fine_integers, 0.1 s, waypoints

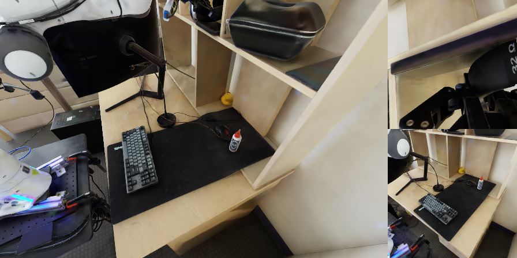R 907 85 528, 75 -35 -56, 52 83 18, 18. Camera 483 -543 672, 32 60 -74, 88 -47 0
90719,8523,52802,6977,20586,-1261,1810

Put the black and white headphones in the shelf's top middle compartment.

90648,8667,52164,7042,20739,-1233,17
